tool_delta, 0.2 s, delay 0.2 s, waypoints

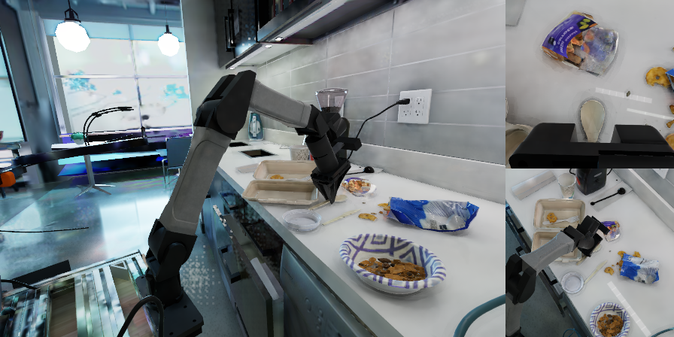R 213 269 693, 44 86 25, 50 0 -86, 9. Camera 283, -1 23 97, 100 4 0

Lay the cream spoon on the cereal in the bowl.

R535531428498516505491
